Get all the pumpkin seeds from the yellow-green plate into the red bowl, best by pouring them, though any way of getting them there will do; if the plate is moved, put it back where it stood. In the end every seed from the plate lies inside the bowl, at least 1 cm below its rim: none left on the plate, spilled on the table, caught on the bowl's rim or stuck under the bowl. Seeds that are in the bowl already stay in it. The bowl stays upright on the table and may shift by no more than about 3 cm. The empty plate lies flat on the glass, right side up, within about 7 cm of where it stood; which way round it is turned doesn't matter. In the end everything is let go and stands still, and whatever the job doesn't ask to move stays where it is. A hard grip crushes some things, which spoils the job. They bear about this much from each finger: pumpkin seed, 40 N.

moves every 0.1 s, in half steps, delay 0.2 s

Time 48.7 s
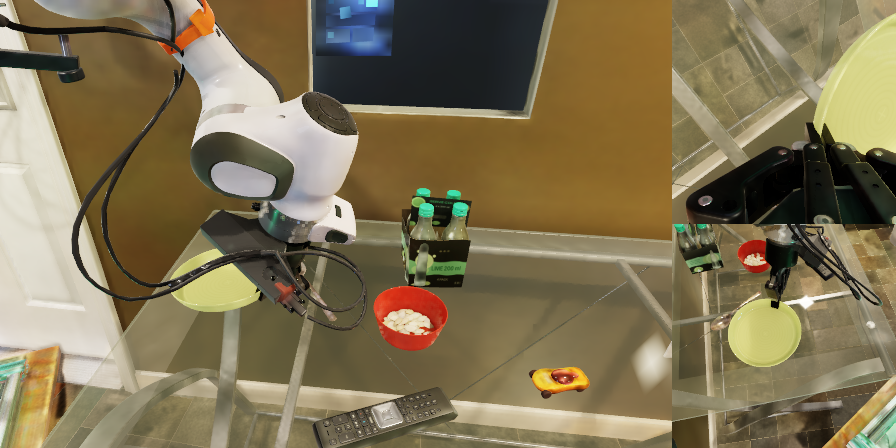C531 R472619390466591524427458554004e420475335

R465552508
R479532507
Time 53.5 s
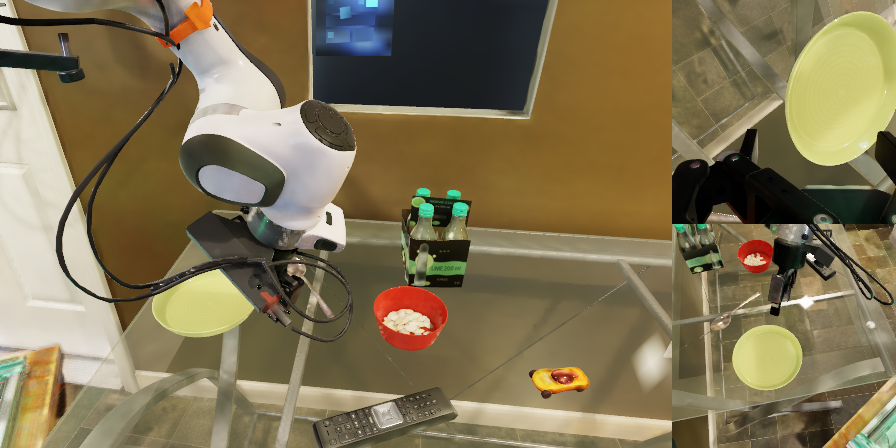C531 R467614389461588529430452552087e418472330

hold
hold
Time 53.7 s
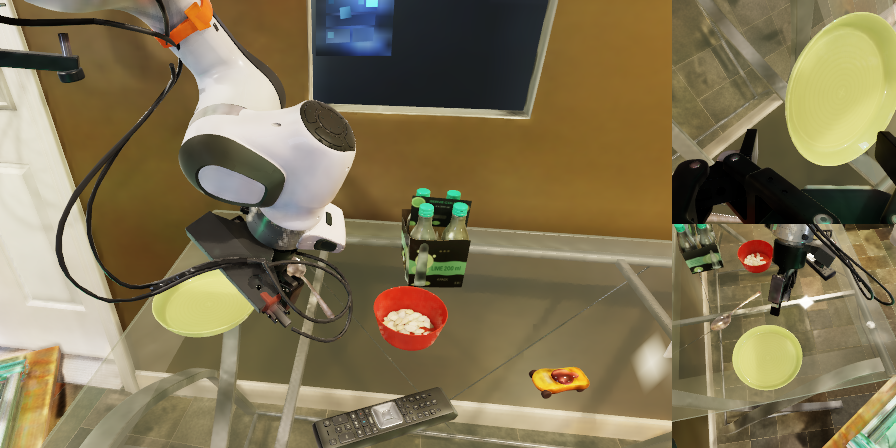C531 R467614389461588529430452552087e418472330

hold
hold
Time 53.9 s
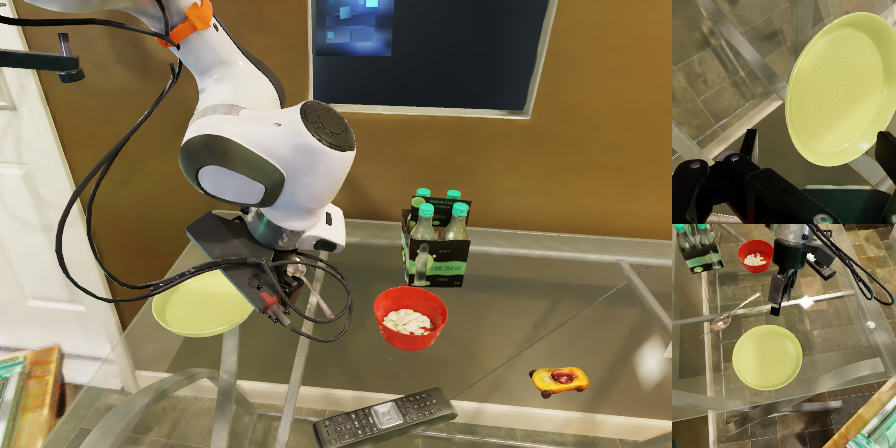C531 R467614389461588529430452552087e418472330

hold
hold
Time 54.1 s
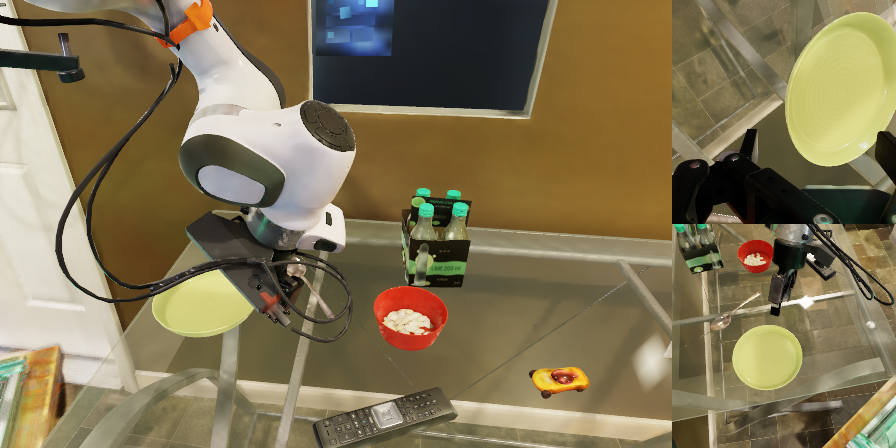C531 R467614389461588529430452552087e418472330

hold
hold
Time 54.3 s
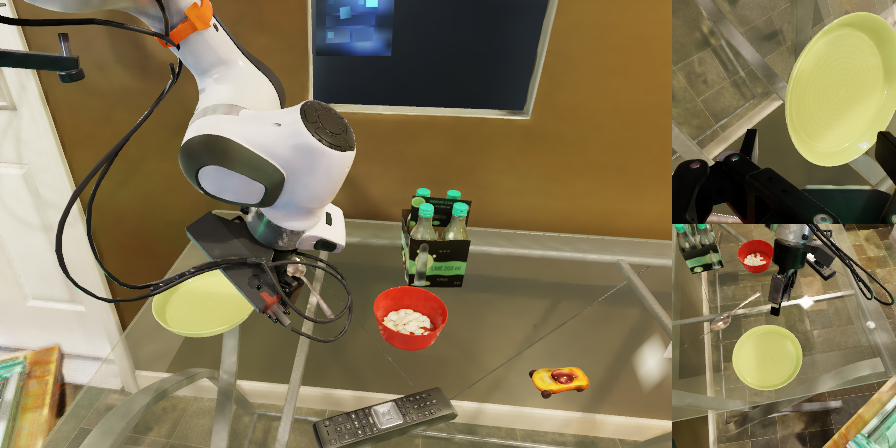C531 R467614389461588529430452552087e418472330

hold
hold
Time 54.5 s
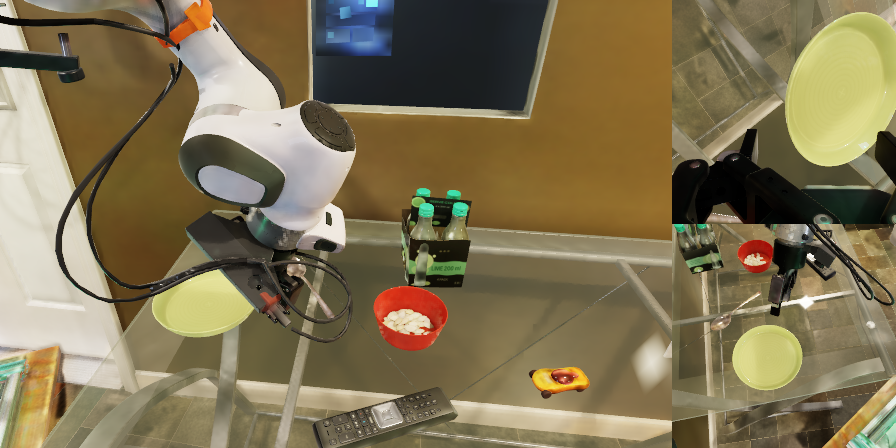C531 R467614389461588529430452552087e418472330

done
